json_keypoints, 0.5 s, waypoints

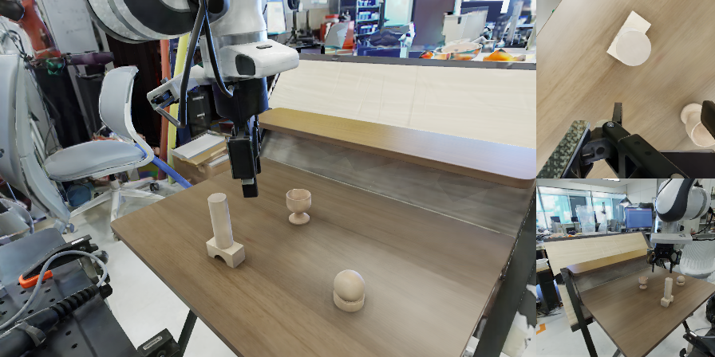R 580 -10 131, 3 0 -100, 70 71 2, 74. Camera 309 -370 355, 58 69 -44, 74 -67 -7
{"arm": {"points": [576.3, -10.4, 250.9, 547.0, -43.4, 129.9, 612.9, 23.3, 132.1]}}

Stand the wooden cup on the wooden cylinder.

{"arm": {"points": [690.1, -4.6, 206.5, 655.0, -39.6, 86.5, 724.6, 31.2, 86.5]}}
